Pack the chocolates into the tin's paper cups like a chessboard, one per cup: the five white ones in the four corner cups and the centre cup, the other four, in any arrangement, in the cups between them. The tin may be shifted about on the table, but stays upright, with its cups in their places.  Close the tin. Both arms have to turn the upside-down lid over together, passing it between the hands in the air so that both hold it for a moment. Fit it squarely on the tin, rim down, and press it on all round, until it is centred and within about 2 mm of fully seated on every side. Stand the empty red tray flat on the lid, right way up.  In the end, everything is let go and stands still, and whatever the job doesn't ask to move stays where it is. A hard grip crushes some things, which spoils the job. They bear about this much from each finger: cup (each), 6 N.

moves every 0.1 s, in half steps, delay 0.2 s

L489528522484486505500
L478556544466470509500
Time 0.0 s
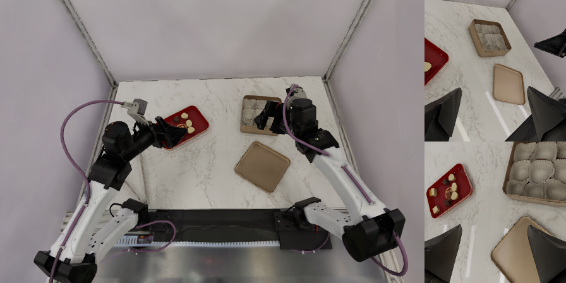C560 R540675375468547582591541512087 L462659357562518576572447454087

L471586568447456515500
L467594580440450517500
L468586584441446522500
L467580582445446523500
L465578579449446530500
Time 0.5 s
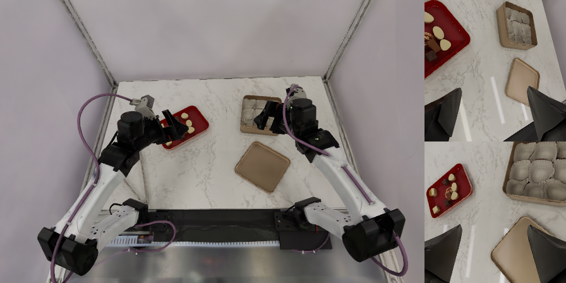C560 R540675375468547582591541512087 L460672366548541577581445479087

L464572579452446534500
L464574579454448540500
L462580576455448545500
L465580575458452548500
L465578573459456552500
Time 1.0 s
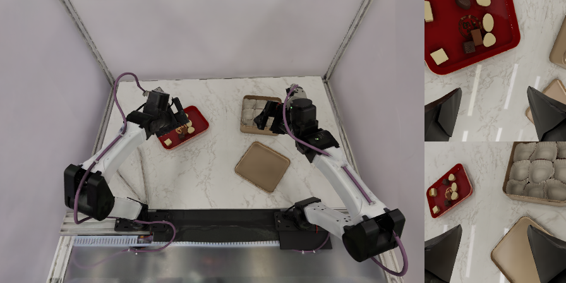C560 R540675375468547582591541512087 L455694385510578562590466528087

L478562573470464543500
L491548570479472533500
L493520538489482522500
L492496514496488513500
L490482493499494510500
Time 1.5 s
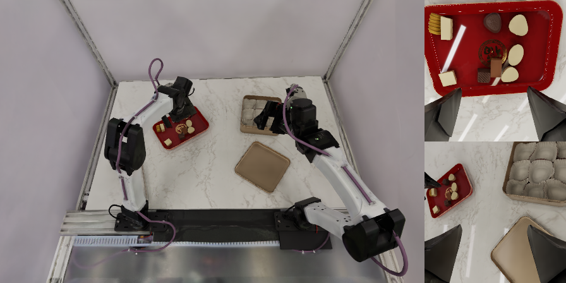C560 R540675375468547582591541512087 L453711401480589542586495550087

L492478493502496509500
L495476496504498507500
L496476499505498506500
L498478499
L498482499
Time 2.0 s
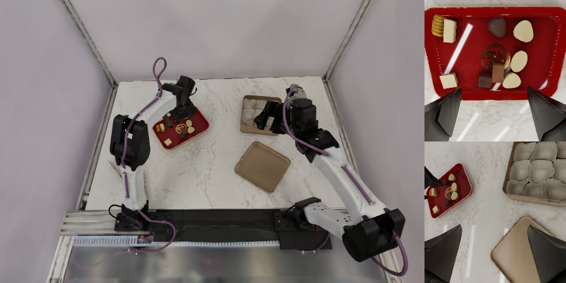C560 R540675375468547582591541512087 L452713403474589538584501554087

L498486501
L498490499
L500490500
L502492501
L502492501
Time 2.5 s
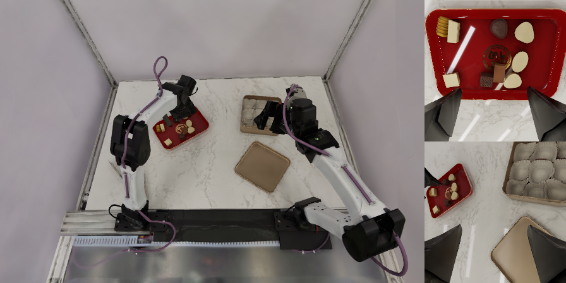C560 R540675375468547582591541512087 L452712403472588539584503554087

L502494501
hold
hold
hold
hold
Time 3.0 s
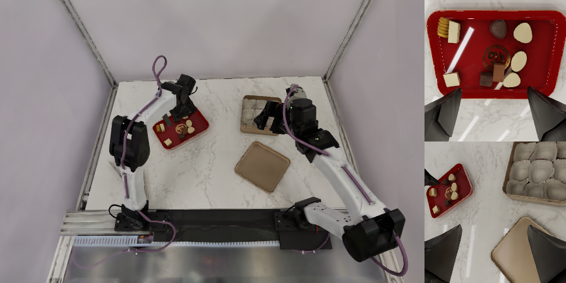C560 R540675375468547582591541512087 L452710403472587540584502554087

R532502478501500484500 L509494490494530506460
R563506458500500466500 L518486481488560513460
R608510441498500443500 L531480468480596523460
R644512433499500427500 L539480460474620530474
R635512447499500429500 L543494455472632536479
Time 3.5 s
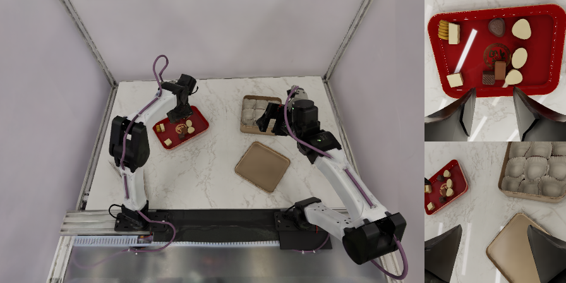C560 R542676373469549582592538512087 L452710402473587541587504548049

R612506461498498439500 L542510450469638539491
R565500480500496460500 L542520452473640542500
R535490494503498476500 L544520457476642539500
R513482498506496487500 L546526464483638537500
R508480500507498492500 L549530471488632532500
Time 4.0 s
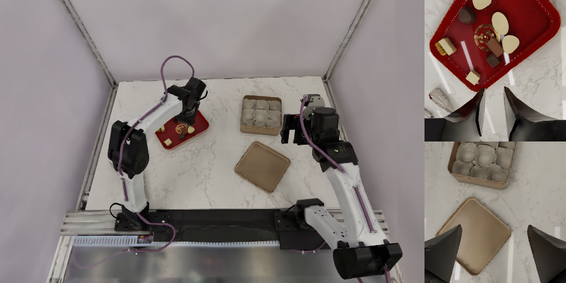C560 R564679364489557582599505509087 L461706393488590542591527470024

R506490506502500492500 L530570478487592523500
R505500510498500493500 L513606483483554516500
R505500510497500495500 L504594495487526509500
R507498511 L506570502489512503500
R506490506 L509548505492508500500
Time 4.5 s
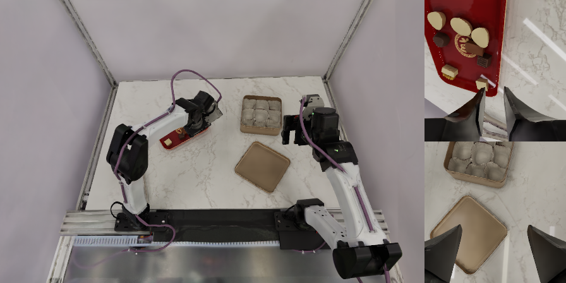C560 R564680364490558581599502510087 L465713386496592538554535423024

R505486506 L510538503492506500500
R505486506504500495500 L508538500492506500500
R505486506 L506540500492506500500
R505486506 L504534499492504500500
R505486504 L501526498494504500500
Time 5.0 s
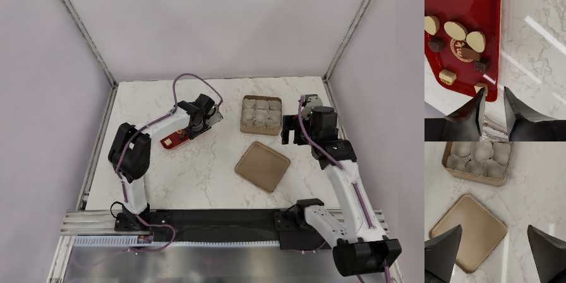C560 R564681365490559580599502511087 L465716386495592538551535421024

R503490503 L499514498
R502494501 L499504498
hold
hold
hold
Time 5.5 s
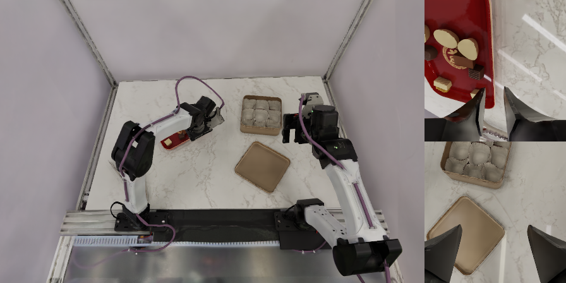C560 R565679365492558581599500510087 L466720386497593535549532419024

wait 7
L498516512501500496500
L499530525502500492500
L495548532502500492500
L493558538504500493500
L491558529501500496500
L492552519500502500500
L499530516
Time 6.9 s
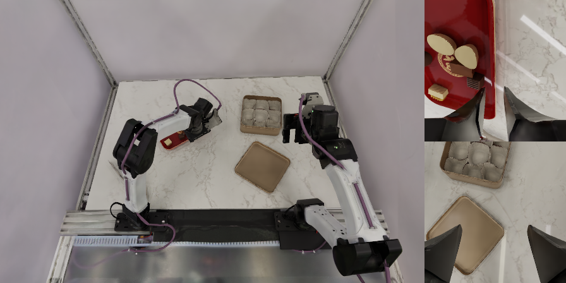C560 R565679365492558581599500510087 L464726388497594534550531419024

L502514513
L505502512
L503500511
L503500509
L502500507
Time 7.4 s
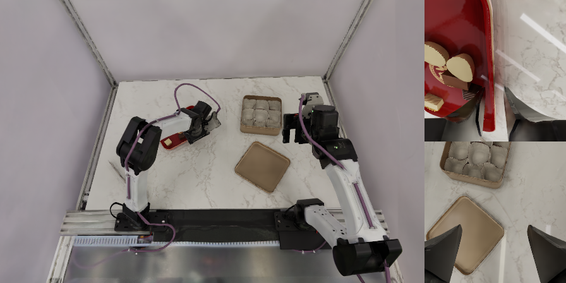C560 R565679365492558581599500510087 L463732389497594533550530419024

L502500507
L501502504
hold
hold
hold
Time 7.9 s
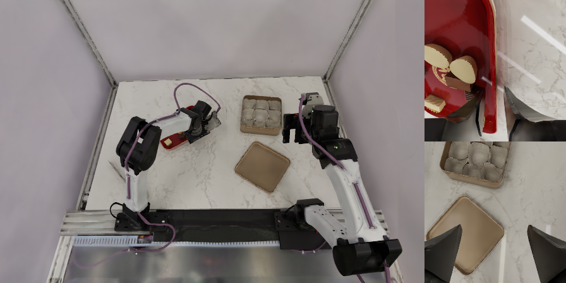C560 R565679365492558581599500510087 L463732390498594534550531419024

hold
L501500498500498500476
L501500498500498500476
L501500498500500500485
hold
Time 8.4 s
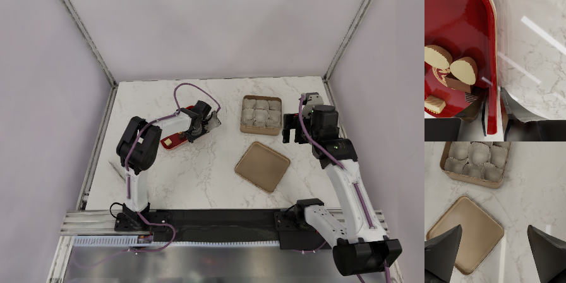C560 R565679365492558581599500510087 L463733391498594535550531419009

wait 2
L501476498501498498497
L502454501503498497497
L522460482501492498497
L545464463500484500497
L568466433499468504497
L590468410498456506497
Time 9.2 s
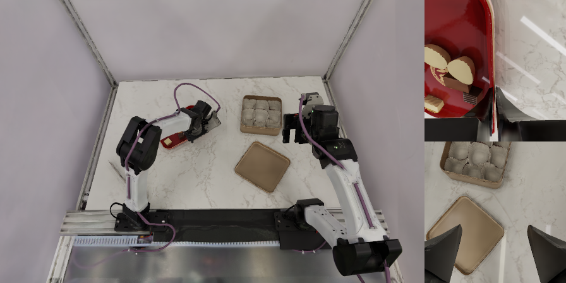C560 R565679365492558581599500510087 L464732390498594534551530420003

L594472403502448509497
L585476405503440511497
L578476409505438512497
L577476411505438512497
L581476418507444511497
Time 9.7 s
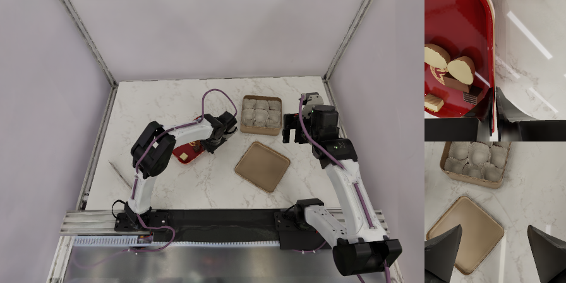C560 R565679365492558581599500510087 L484731373491595529565528430003

L581476424510448509497
L564482446511458505497
L546490466511468503497
L515500486509478505497
L505512497507484504497
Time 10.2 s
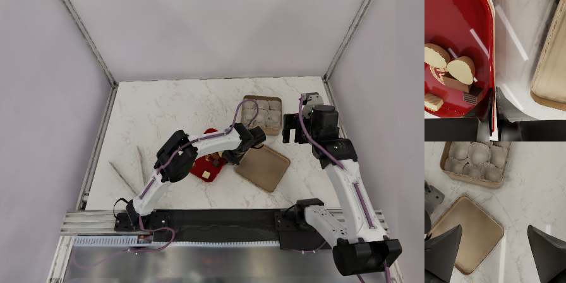C560 R565679365492558581599500510087 L505731358484595527581529449003

L499512502505490504498
L501506502504492501498
L501498502504494501498
L503498505504496499498
L503496505504496499498
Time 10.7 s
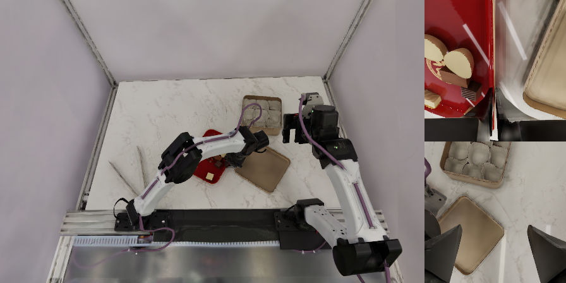C560 R565679365492558581599500510087 L505733357480594527583532454003

L503498505504496499498
L503498505504496499498
L503498505504496499498
L503498503
L503498503
L503498503
L503498503
L503498503
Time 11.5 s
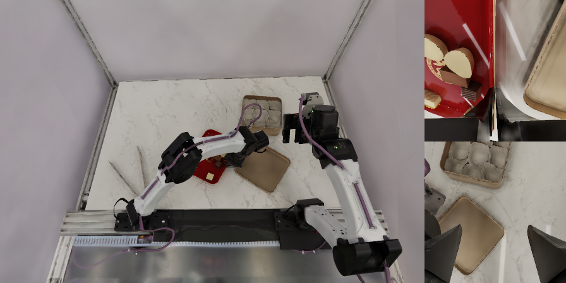C560 R565679365492558581599500510087 L505733357479594528584532456003

L503498503
R500500500500500500460 L503498503502500501521
R500500500500500500460 L503498503502500501521
R500500500500500500460 L502498501502502501519
R500500500500500500475 L497496497
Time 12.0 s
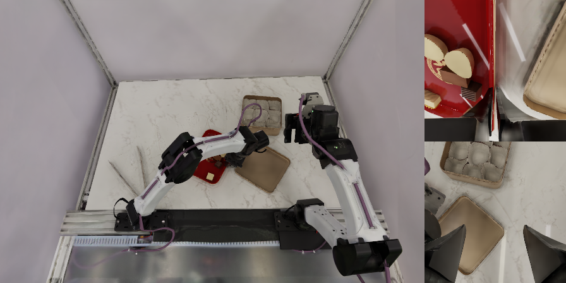C560 R565679365492558581599500510062 L505733358479593529585532457013

R500500500500500500480 L495496494
R500500500500500500491 L494496494
L493496496
L493496496
L493498496
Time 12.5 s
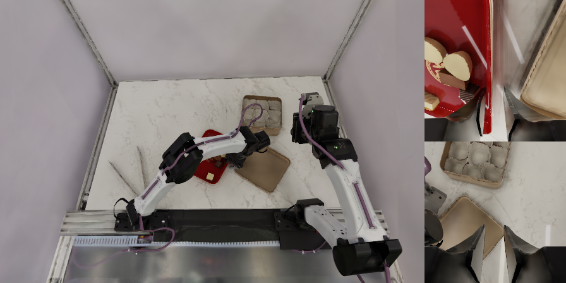C560 R565679365492558581599500510024 L506733358480593530585532458023

L502470492
L512444489
L518402482498500499500
L521374479
R490516512489484488500 L491376489503494484500
R481532521480470477500 L461392497505488470500
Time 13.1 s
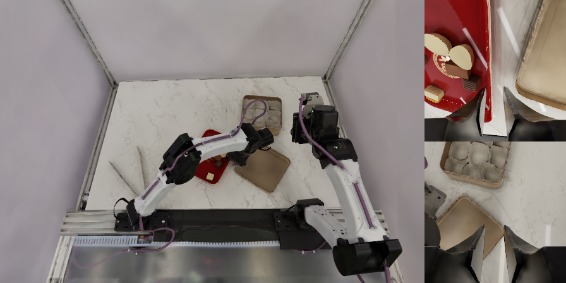C560 R565679365492558581599500510024 L510725358482593531584531456023

R466552538465450462500 L419418505506484466500
R454570547458434454500 L415414518510482453500
R448578549452422450500 L408414535517482445500
R449574545454416453500 L398424534521484446500
R449566543455412457500 L382430529526486449500
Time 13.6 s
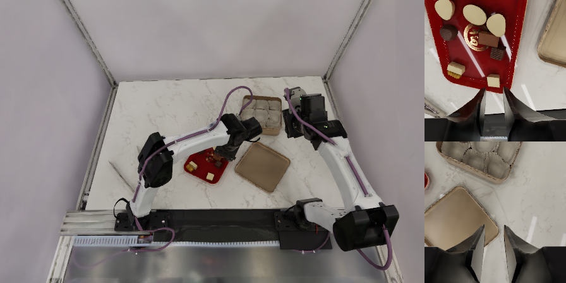C560 R561686373487573567594488531024 L497708356490594534590523462023

R450568539453410461500 L376426529532488451500
R452570534452408465500 L371424532539490455500
R452572527449406468500 L371420534544494459500
R455568526449408474500 L372422534550496467500
R455564524449410480500 L375424533552498472500
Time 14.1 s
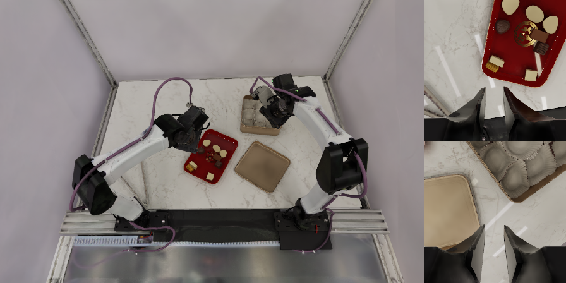C560 R551699386482592536564483575024 L466694359507587549597505477023

R463556520457422485500 L379426534556500481500
R466548515464432489500 L383426534556500488500
R478530497475454492500 L402448535544498494500
R485516489484472497500 L418472536532498499500
R493508475487484500500 L463488533518504501500
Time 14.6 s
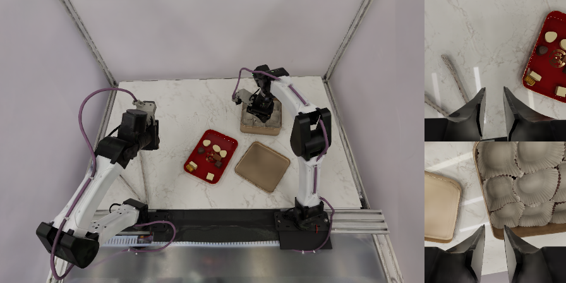C560 R543709399484598509524495597024 L435682361507568573600499491023

R495504475489490501500 L494492527513510500500
R493504475489492501500 L518488524511514497500
R495504475489494501500 L518486524510512495500
R495504475489494501500 L516488524511508493500
R495504475489494501500 L514486521511508493500
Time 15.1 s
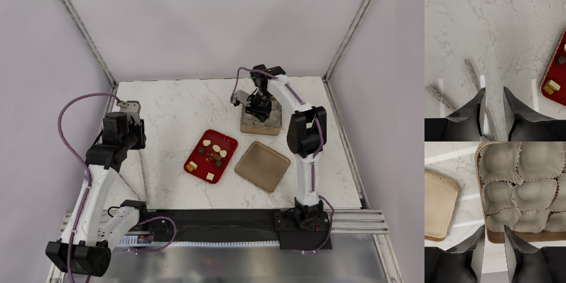C560 R543710400484599506517497598024 L425681363503563577600502495023

R494504479489494501500 L511488520510506495500
R495504484494496500500 L508490515507504496500
R497504491 L503494509
R499504498 L501498504
R501504498
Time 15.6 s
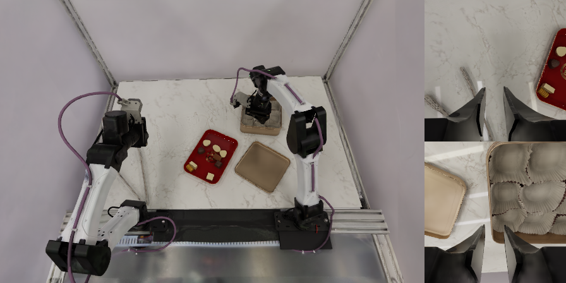C560 R542710397484599502515500599024 L428680365508560580600500490023

R502504499 L497502497
R502504499 L497502497
R502504499 L497502497
R502504499
R502504499
R502504499
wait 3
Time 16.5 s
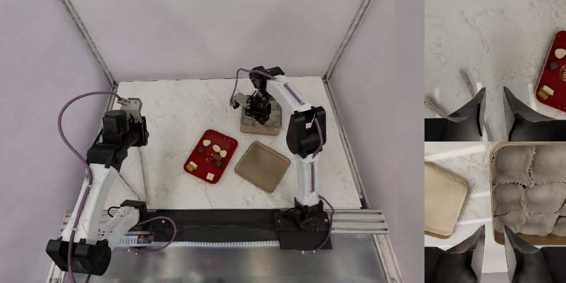C560 R542711397484599501514501599024 L428679366508559580599500490023

hold
R495500511511500503500
R490500518521498506500
R491516516519498506500
R490514518522496504500
R492526512514496502500
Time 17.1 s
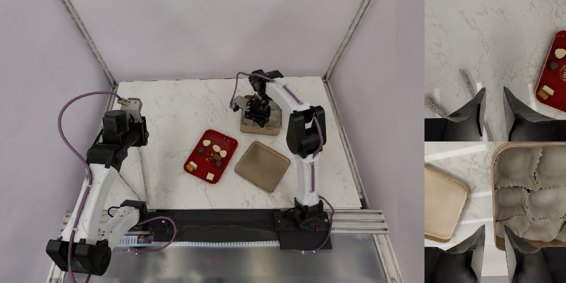C560 R542716396484599500514502599024 L428679366508559580599500490023

R498546501502496499500
R497530503
R496514507
R497508510
R498508506
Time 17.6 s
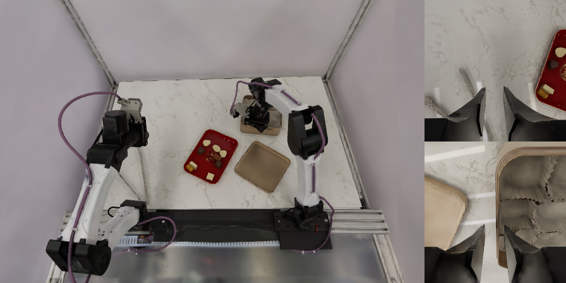C560 R542723395483599501513501599024 L428680366508560580599500490023

R499508504
R499508502
R499508502
R499506502
hold
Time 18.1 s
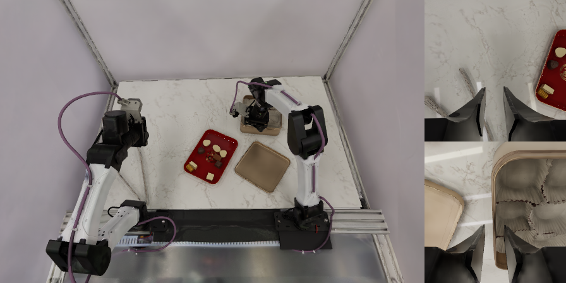C560 R542723396483599503513500599024 L428680366508560580599500490023

hold
hold
hold
hold
hold
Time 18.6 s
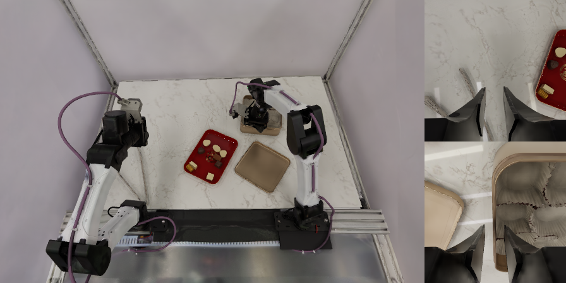C560 R542724396484599502512500599024 L428680366508560580599500490023

hold
hold
R500498500500502500476
R500498500500502500476
R500498500500500500485
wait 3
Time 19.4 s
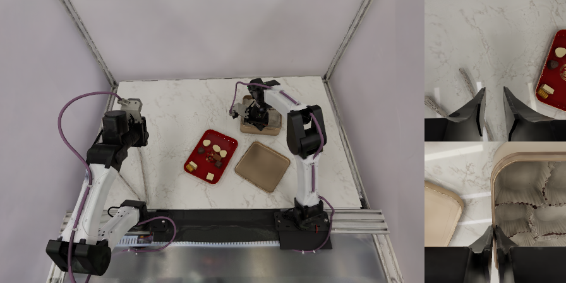C560 R542724396484599502512500599004 L428680366508560580599500490023

R502478499502506501497
R505458497504512501497
R521460486504542501497
R539462476506572502497
R551464476506592502497
R556466480508598502497
R547486497508578500497
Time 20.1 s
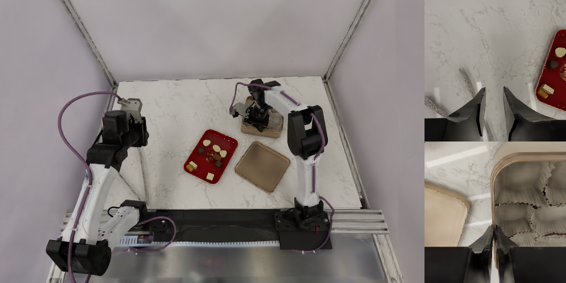C560 R543724392485599502526502597004 L428680366508560580599500490023

R532508505509554498497
R516506509511530499497
R512500510508520500497
R508500507506514500497
R506500506506512502497
